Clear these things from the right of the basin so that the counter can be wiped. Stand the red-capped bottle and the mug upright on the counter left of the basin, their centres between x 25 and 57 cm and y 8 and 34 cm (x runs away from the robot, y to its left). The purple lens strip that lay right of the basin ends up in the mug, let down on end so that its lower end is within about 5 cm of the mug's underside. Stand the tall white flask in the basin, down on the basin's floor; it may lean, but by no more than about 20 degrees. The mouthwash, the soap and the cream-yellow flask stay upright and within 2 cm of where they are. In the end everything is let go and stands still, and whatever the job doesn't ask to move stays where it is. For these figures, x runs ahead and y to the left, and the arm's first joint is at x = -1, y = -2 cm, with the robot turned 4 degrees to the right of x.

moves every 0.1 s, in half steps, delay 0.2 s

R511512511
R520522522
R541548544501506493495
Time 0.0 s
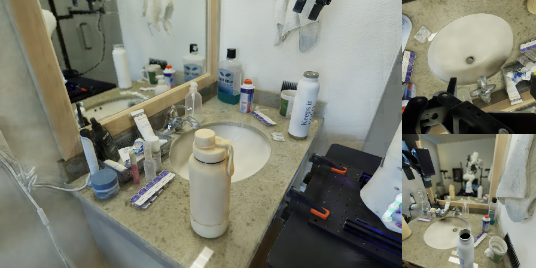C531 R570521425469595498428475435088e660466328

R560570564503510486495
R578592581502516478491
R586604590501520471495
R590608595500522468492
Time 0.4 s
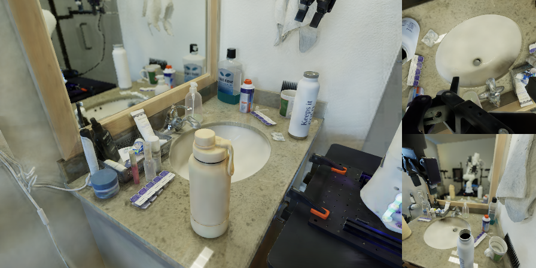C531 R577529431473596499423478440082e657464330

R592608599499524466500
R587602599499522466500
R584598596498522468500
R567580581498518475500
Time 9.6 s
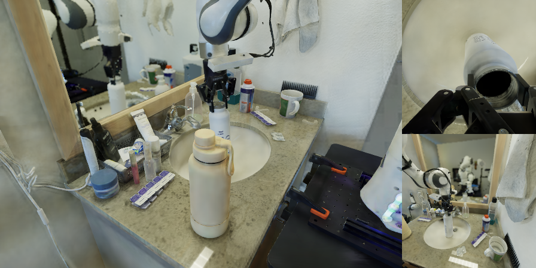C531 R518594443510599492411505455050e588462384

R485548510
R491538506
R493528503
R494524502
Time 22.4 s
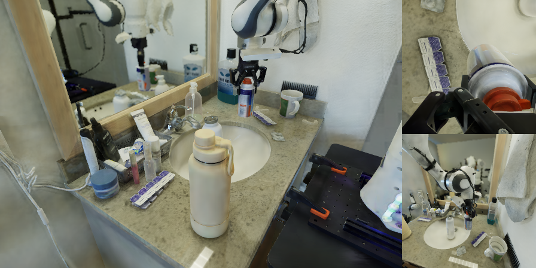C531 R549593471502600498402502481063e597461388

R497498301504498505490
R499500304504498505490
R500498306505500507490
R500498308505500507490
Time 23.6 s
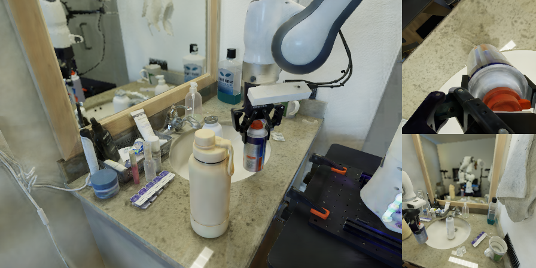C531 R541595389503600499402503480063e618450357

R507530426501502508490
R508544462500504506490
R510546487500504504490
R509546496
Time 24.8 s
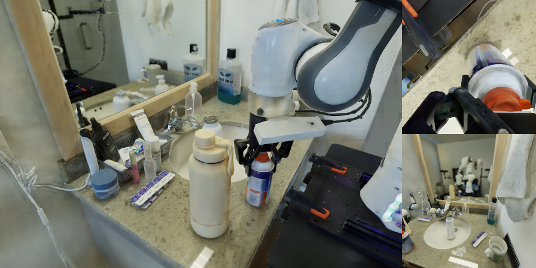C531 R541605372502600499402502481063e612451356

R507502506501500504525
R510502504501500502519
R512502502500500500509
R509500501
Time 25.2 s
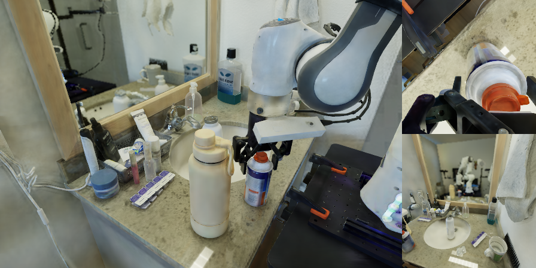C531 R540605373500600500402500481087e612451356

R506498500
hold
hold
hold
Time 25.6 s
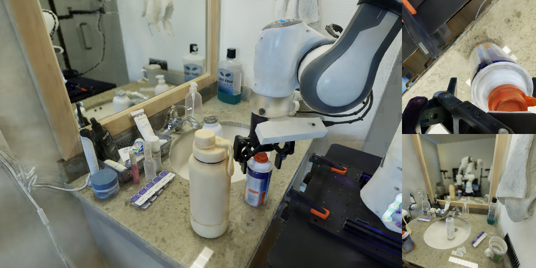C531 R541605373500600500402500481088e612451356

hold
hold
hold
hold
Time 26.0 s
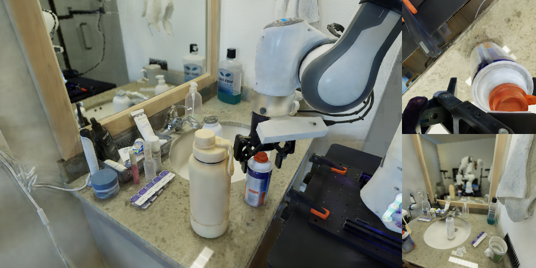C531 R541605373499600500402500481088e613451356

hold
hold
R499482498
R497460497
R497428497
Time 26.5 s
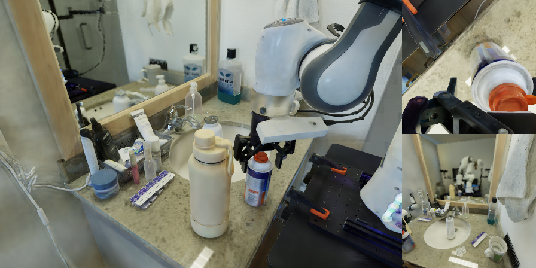C531 R541605373499600500402499481088e614451355

R492400497
R493396499
R494404502
R511436532501498502495
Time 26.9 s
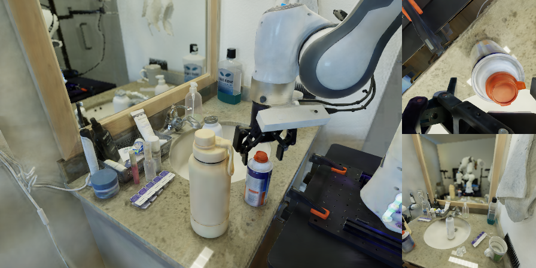C531 R541597373501600500402501481088e622451352

R524462559500498500495
R542486595499500498490
R558500623499500498495
R571506644501502497489
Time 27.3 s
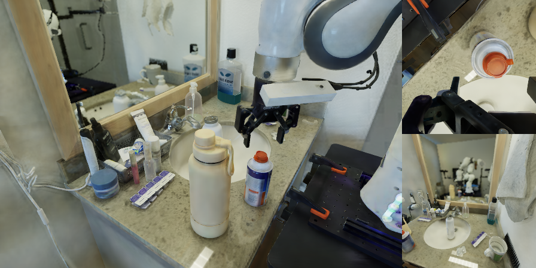C531 R542587378499600500402499481082e634452347

R578506652501506497494
R583506652504514500487
R585508651507520501491
R585508651510526503487
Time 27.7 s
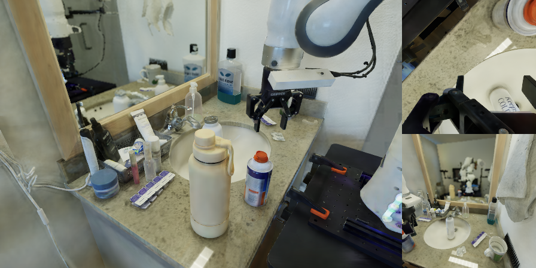C531 R554587401499600499401498484070e634452348

R586512651510530503494
R589514652510534503488
R590514654510536503493
R591514657509538501488
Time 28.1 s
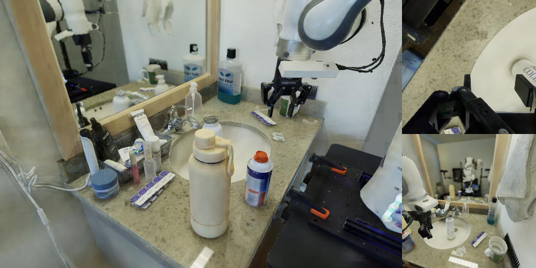C531 R565587419496600503400496498057e633452348

R592514659511540500494
R595516660510540498488
R597518661510540498493
R597520661509540496493
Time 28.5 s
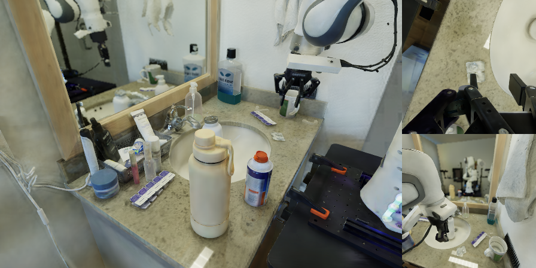C531 R580587442493599510403491521043e628451355

R600520663509538496500
R600522663509538496500
R600524663509538496500
R596528658507532495500
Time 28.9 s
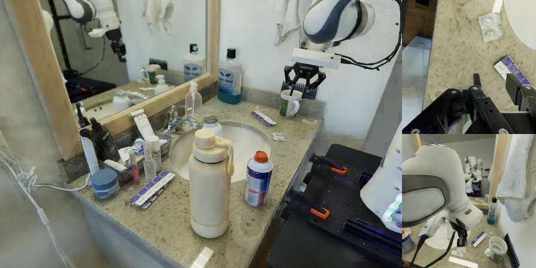C531 R595587464494598516409488540036e623451366

R594530654507528495500
R579532632504520494500
R566534611503512492500
R541530576501506493500
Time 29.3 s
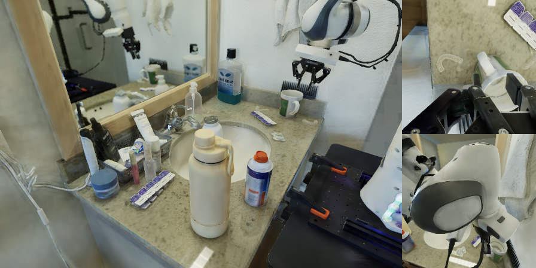C531 R608588483496598521417486553036e619453378

R524524549
R515518531
R511512522
R509510518
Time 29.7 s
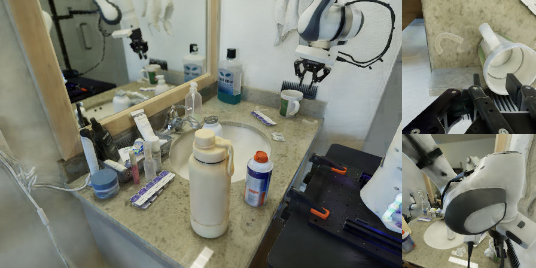C531 R612590490498598521418487556036e616456385

R510510515
R510510513
R509510511
R507506508
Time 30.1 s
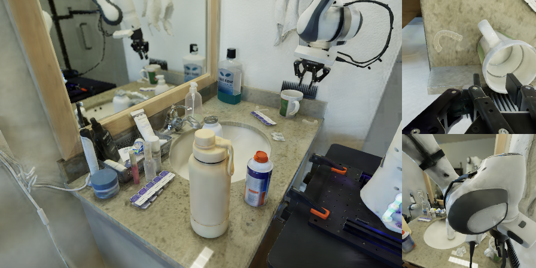C531 R612591492499598521418487555036e615456387

R503502503
hold
hold
R499496498
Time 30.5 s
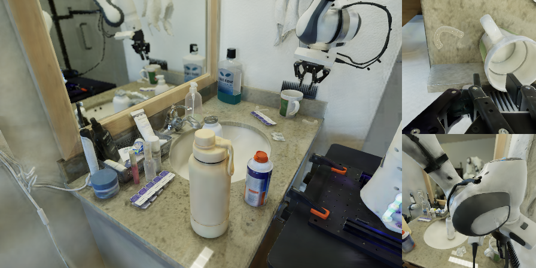C531 R613592493500598521418488556036e614457388

R499496496
R499498496
R499498496
R499498496
R499498496
R499498496
R499518503
R499538509
R497566514
R496590517
R496590517
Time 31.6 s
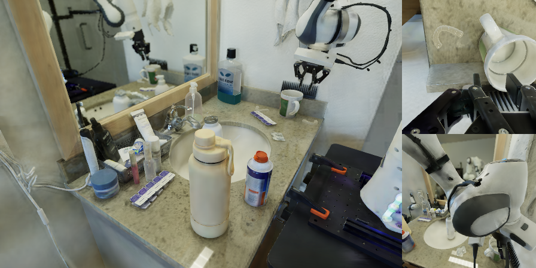C531 R613594493499598522418487555036e613458391

R497582519
R499554518
R499532518
R498516516500500500464
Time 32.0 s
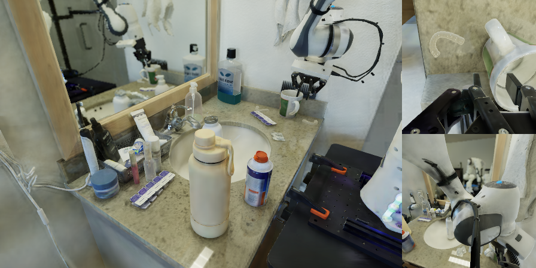C531 R613605494500598521418488555036e610462397

R496508512501500502464
R497508510501500502466
R497508508499500503477
R498508505498500501487
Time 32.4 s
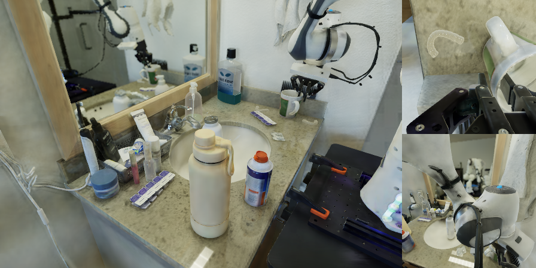C531 R613606495500598521417488555013e610464399

R499508503498500501494
R498508501498500501494
R500508500498500501494
R499508498
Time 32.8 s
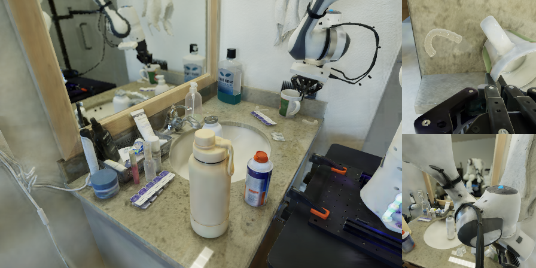C531 R613606496499598522418487555006e610464400

R499508498
R499508498
R499508498
R499508498
R499508498
R499498498
R499486498
R499466498
R499444498
R499430498
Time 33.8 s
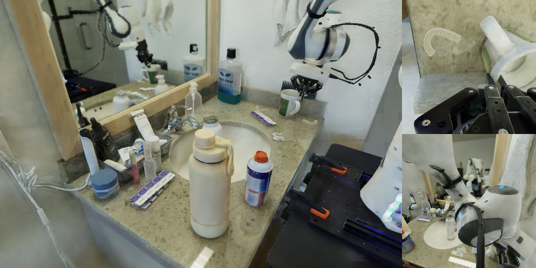C531 R613606496499598522417487555006e610464400

R499418496
R497426497
R496438495
R497452493
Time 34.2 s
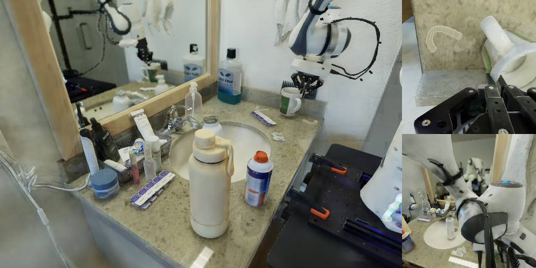C531 R613602496499598520417489554006e611463398

R499462492
R499466492
R499466492
R497468493
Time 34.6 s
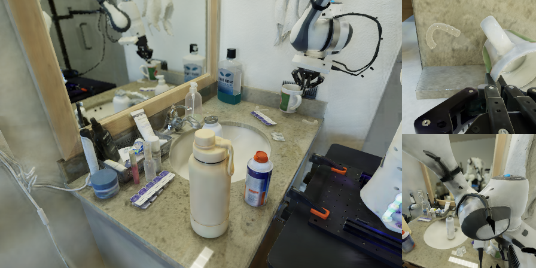C531 R613600497499598520417488554006e612461396

R497474493
R499484492
R499496492
R499504496
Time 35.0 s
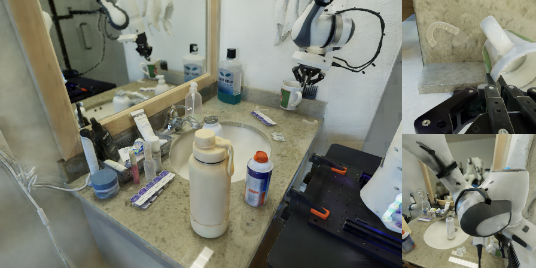C531 R613595496499598521418487555006e612460393

R497506499
R499506503
R500504504
R500504506
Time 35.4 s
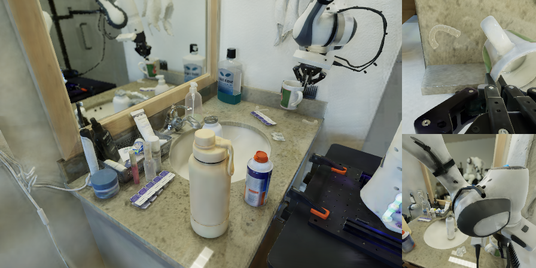C531 R613595495499598521418487555006e613459392

R500504506
R500504506
R500504506
R500504506
R486496493
R472490479
R440482448502486499494
R415474418500474500494
R392466388501462502494
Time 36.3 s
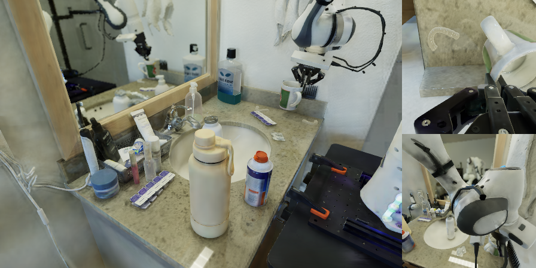C531 R609596494500598520416489554006e612458390

R383462370501454504494
R379462359502446506494
R379466355502440506494
R383476353502432506494
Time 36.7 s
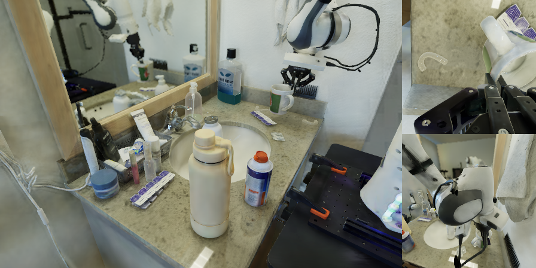C531 R592593479497598518407491535006e613455382

R388486355502428506494
R391500358504426505494
R390512361502424506494
R385512365502424506494
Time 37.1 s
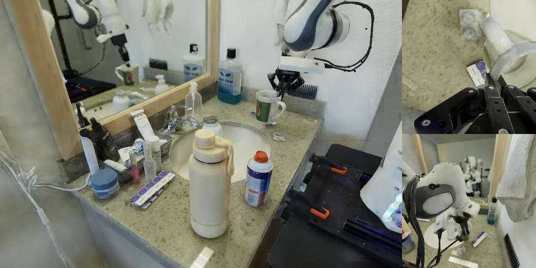C531 R573592459490598515400490501006e616452372

R381508371502422506494
R375500378502424506494
R375492382501424504494
R374488385501424504494
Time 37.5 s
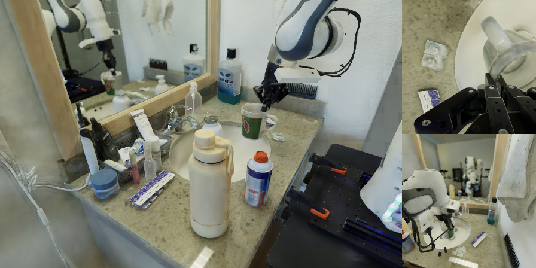C531 R554596439485598509408489463006e615451368

R373488387501426504494
R372488390499428503494
R369490393498430501494
R366494397498434501494
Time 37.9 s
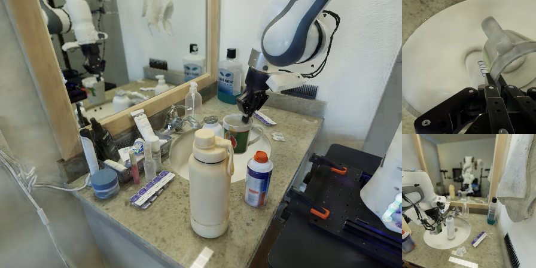C531 R535594420481598504428489432006e611452366

R364500397497438499494
R364506397497444499494
R362512398497448499494
R379522413496464500494
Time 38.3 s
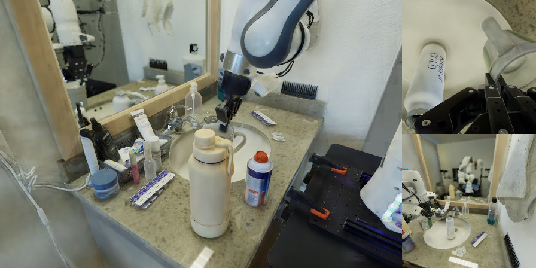C531 R517593406481598499450490414006e605452365

R396530428496478500494
R431544457496490500494
R459552480
R478550494
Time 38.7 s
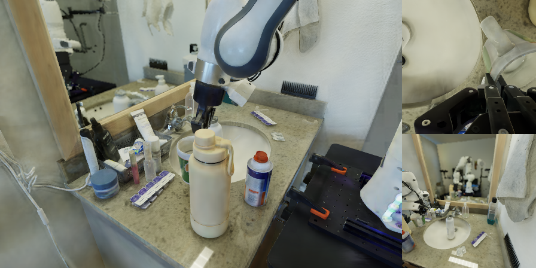C531 R500595392482598496467490406006e595455365

R486544502
R487534501
R489526500
R489516500
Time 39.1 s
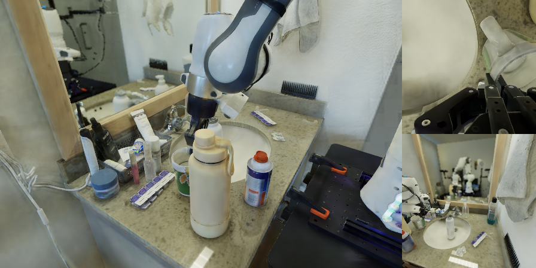C531 R498602390483598495466489406006e587458367

R491508499
R492502501
R492498501
R492498501499496503528
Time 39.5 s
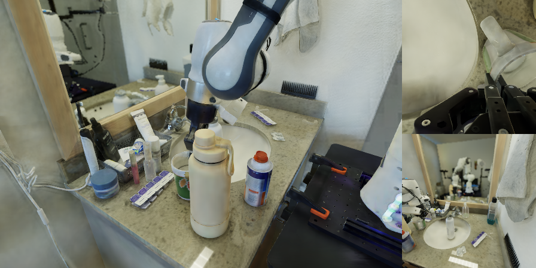C531 R497605390484598495466489407006e585460368

R494498500499498503528
R496500501499498503527
R503504501498498501517
R507506501500498500508
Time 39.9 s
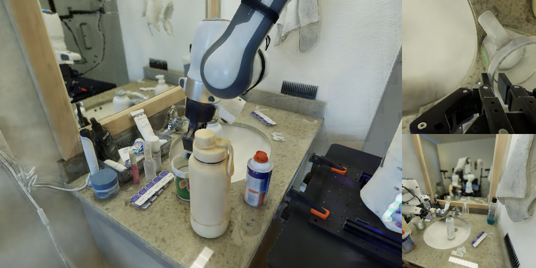C531 R496604390482598494467488406026e585460368

R507506501
R506506500
R506506498
R506506498
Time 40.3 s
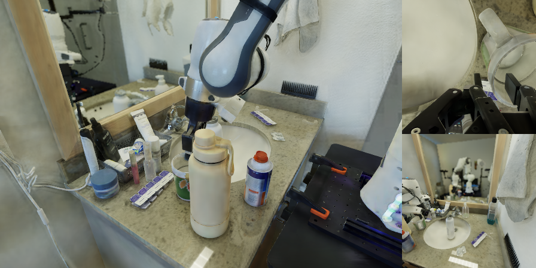C531 R496604390482598494468488406035e585460368

R504504500
hold
hold
hold
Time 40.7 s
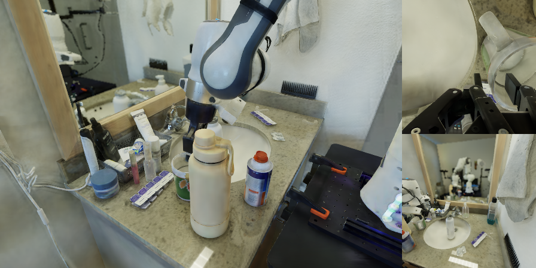C531 R496605390482598494468488406035e585460368

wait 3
R504478505
R507458508
R516442519
R528432527
R554444549499504496500
R574462567499508496500
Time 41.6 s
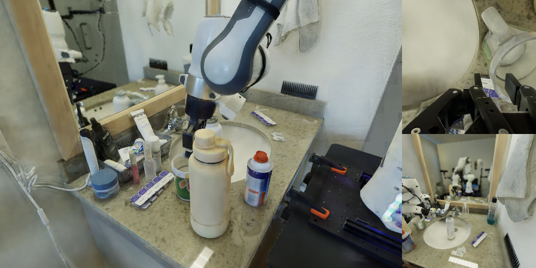C531 R496601392481598495468489406035e588458368

R594480585500514496509
R604492592500520496509
R612500602502528495512
R615502609503534497505
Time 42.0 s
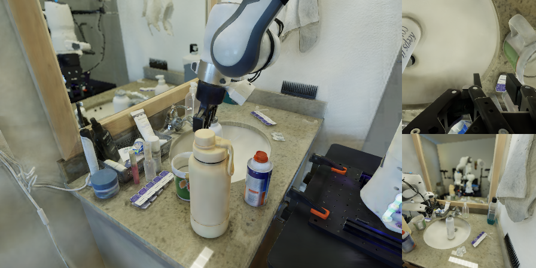C531 R507597405481598497461489408044e594456369

R617504615506540498510
R616506617506544498506
R613510616506548498510
R611514615506552498505
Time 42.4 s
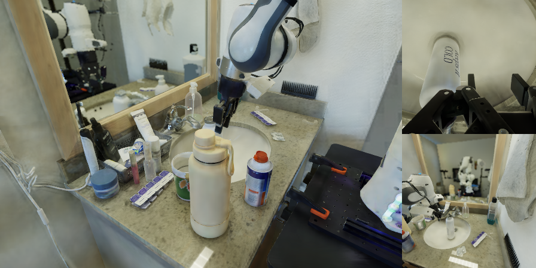C531 R522599422483599501447492415051e598455371

R609520616506552498510
R609528616506552498506
R610534618505550496509
R610538619504550494500
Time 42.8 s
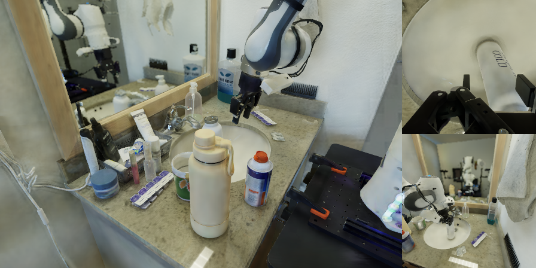C531 R540602440485598508428495431062e601455375

R609536622502548495500
R606534625503546497500
R602530625503536497500
R601528623503528497500
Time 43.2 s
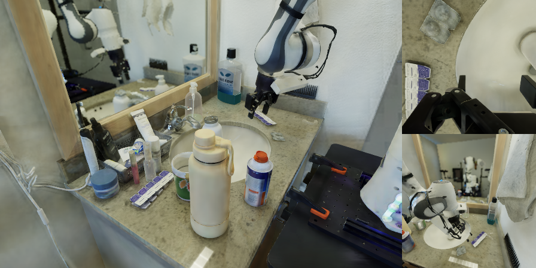C531 R561607459490599514412498452068e600458383

R580528603501516497500
R562526585500508500500
R528520553
R504514531
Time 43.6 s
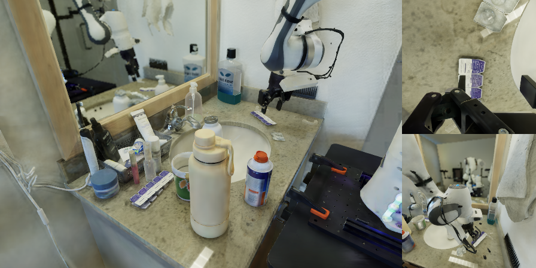C531 R577610475494598517407501463068e599461391

R489506515
R484502509
R488500507
R490500508
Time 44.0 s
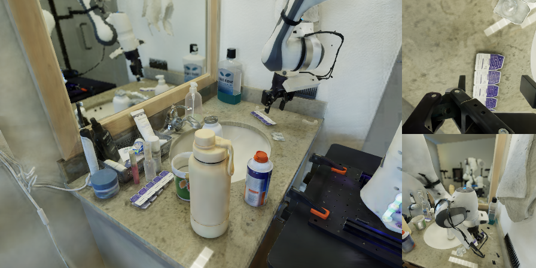C531 R579612477494598517407501463068e599463394

R494500507
R497502503
hold
hold
